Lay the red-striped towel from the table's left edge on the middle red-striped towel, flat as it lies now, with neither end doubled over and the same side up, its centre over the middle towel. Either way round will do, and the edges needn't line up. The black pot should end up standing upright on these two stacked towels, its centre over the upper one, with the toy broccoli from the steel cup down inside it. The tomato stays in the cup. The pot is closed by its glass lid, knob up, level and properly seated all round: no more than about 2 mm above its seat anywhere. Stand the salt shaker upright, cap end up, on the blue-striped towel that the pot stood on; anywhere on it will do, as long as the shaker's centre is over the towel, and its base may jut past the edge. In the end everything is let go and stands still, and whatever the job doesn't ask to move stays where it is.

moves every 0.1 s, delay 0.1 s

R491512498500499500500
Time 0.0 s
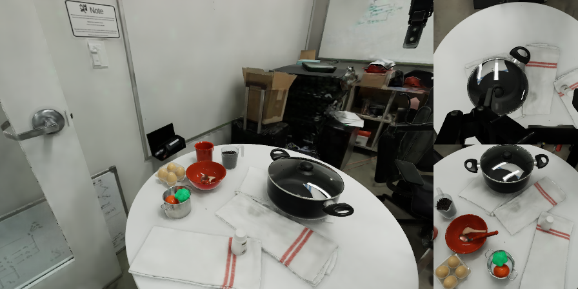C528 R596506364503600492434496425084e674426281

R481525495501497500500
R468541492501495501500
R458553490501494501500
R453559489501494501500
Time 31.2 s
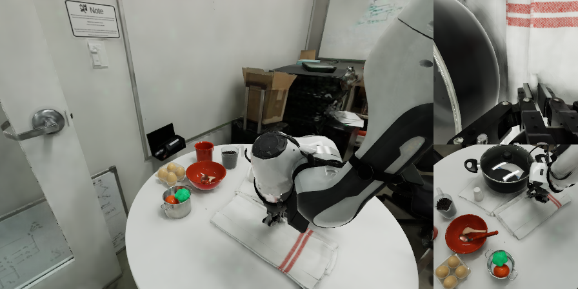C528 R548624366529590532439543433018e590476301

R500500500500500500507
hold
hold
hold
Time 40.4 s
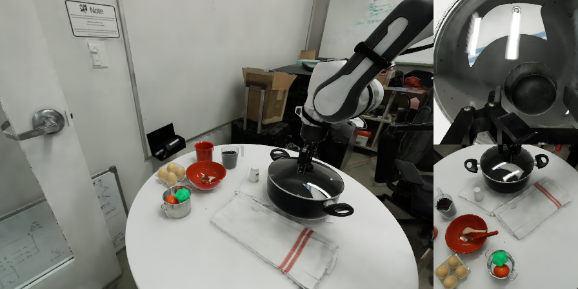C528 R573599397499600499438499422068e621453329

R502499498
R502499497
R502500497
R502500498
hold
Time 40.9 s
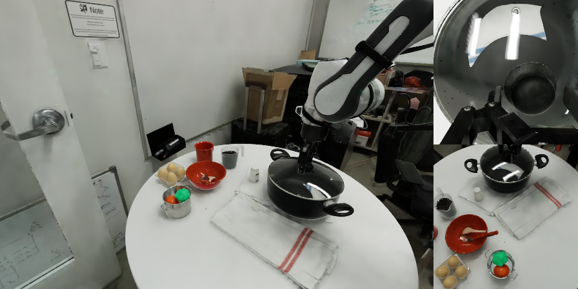C528 R573599397499600499438499422068e621453328

hold
hold
hold
R500500500500500499460
R500500500500500499460
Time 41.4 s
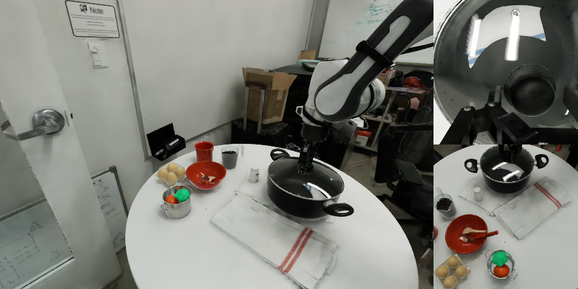C528 R574599396499600499438499422064e621453328

R500500500500500499460
R500501499500500499460
R500503498500500499460
R500503499500500499460
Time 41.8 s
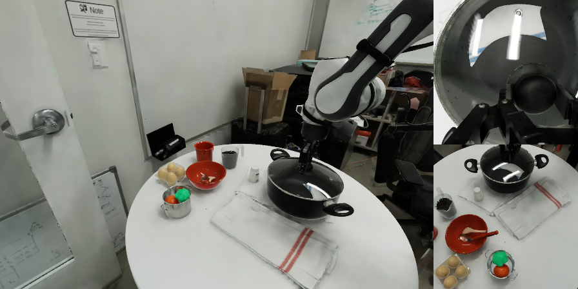C528 R573598397499600500438499422047e621453328

R500503499500500499460
R500503499
R500503499
R500503499
R500503499
R500490499
R500476499
R492464493
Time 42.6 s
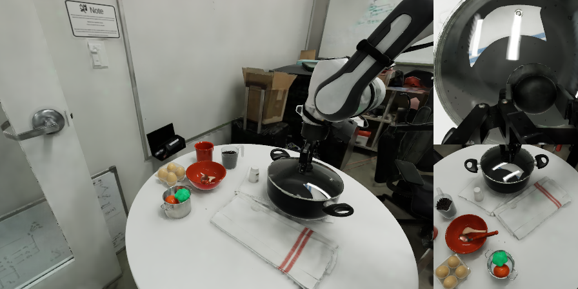C528 R574598396500600500438500421047e621452327

R485452487
R468453474
R454459462
R445470453
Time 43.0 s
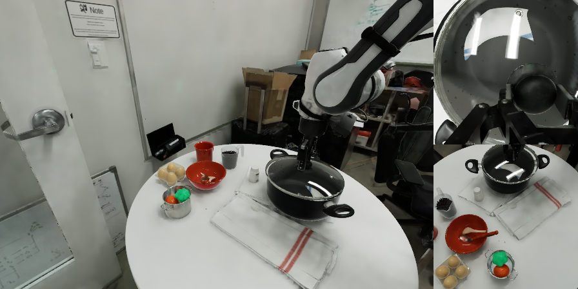C528 R566591389502600498439499421047e620449322

R442478450
R441483450
R441484453502502502490
R439484457502502502490
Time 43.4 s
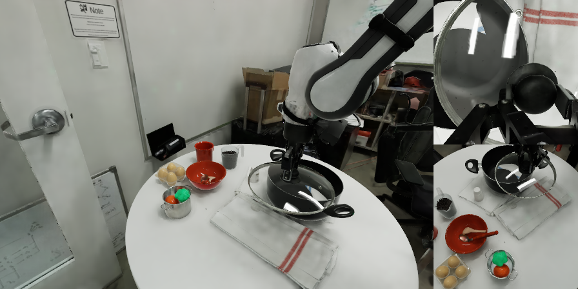C528 R549590370502600498439500421047e616448314

R436485460502502502490
R434487462
R432490462
R430495462
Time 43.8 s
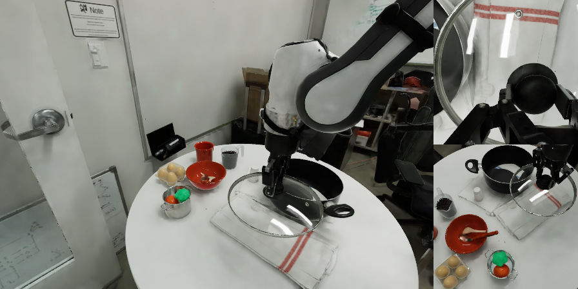C528 R532589353502600499438500421047e610450308

R429498462
R429505463
R429510465
R433516469
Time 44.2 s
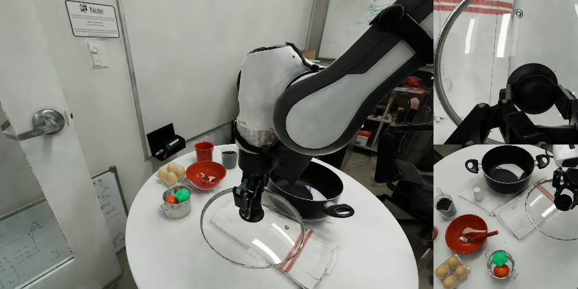C528 R515592336502600499438500421047e602457302

R436521472
R439527476
R442532479
R444536481
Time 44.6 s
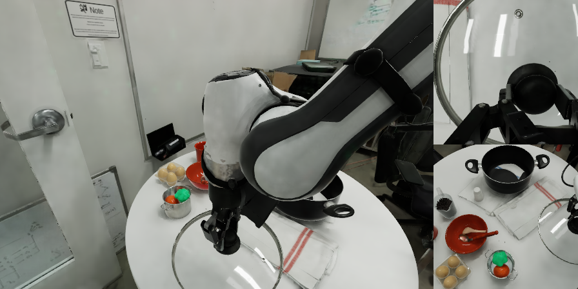C528 R501601324502600499438501421047e594469298

R445538482
R451535487501501503490
R457530493500501503490
R465523500500501503490
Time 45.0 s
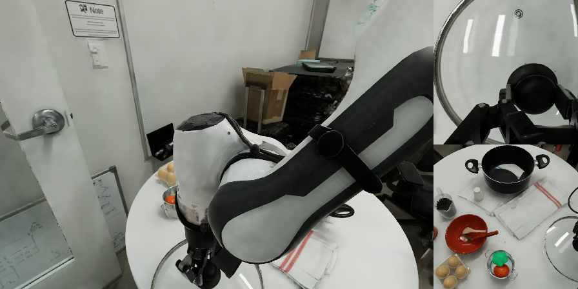C528 R491616315502600499439501421047e587483296

R471517505500501503490
R476512508500502503490
R479510509500502503490
R481502509500502503490
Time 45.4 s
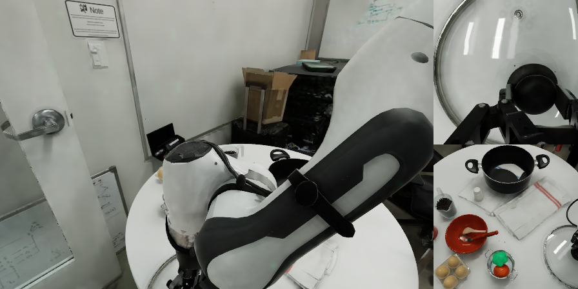C528 R488623314502600499439501421047e584492295

R485501509
R488501509
R490501508
R491501508
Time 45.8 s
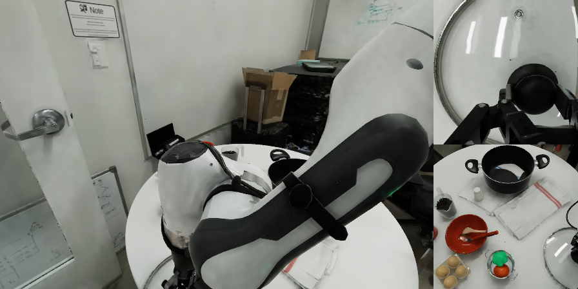C528 R486623315501600500439500421047e584494295

R492501508
R495501506
R496501505
R498501503
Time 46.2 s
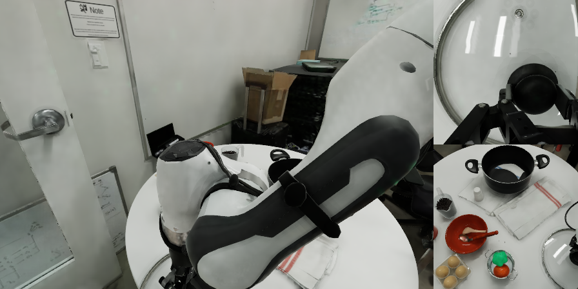C528 R484623316500600500438500422047e584495296

R499501502
hold
R500501501500500500520
R500501500500500500520
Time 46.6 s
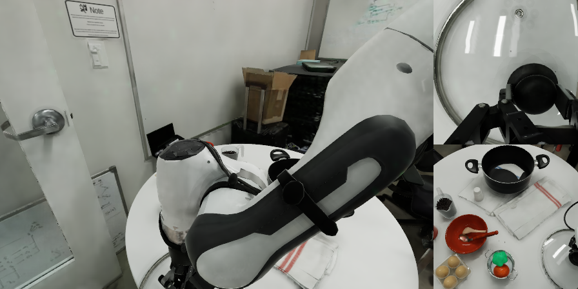C528 R484623316500600500438500422047e584496297

R500501500500500500520
R499500500500500500513
R498497499
R498496499
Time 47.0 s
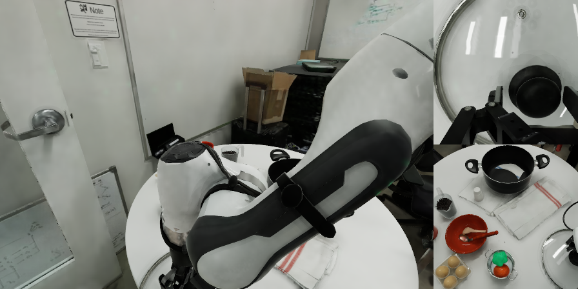C528 R484624317500600500438500422067e584496297

R499496499
R501497499
R502498499
R502498500
R502498500
R502498500
R502498500
R502498500
R502498500
R502498500
R502498500
R502498500
R502499500
